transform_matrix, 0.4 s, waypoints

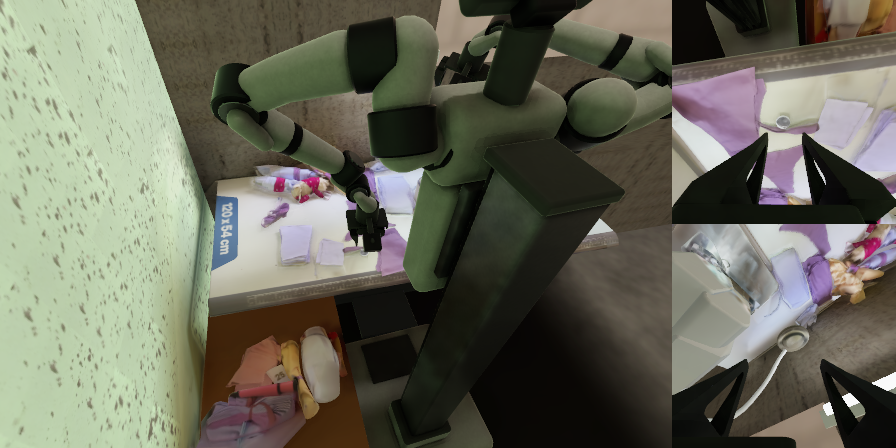R 355 -169 352, 28 3 -96, 63 75 21, 89. L 172 119 57, -1 0 -100, 18 98 0, 42. Camera -414 352 741, 69 -18 -70, -25 -97 0
right matrix: -0.727 0.627 0.279 0.355 0.659 0.751 0.030 -0.169 -0.191 0.206 -0.960 0.352; gripper: 0.089
left matrix: -0.984 0.176 -0.008 0.172 0.176 0.984 0.000 0.119 0.008 -0.001 -1.000 0.057; gripper: 0.042

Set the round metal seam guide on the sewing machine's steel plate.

left matrix: -0.983 0.185 -0.002 0.171 0.185 0.983 0.000 0.116 0.002 -0.001 -1.000 0.012; gripper: 0.041
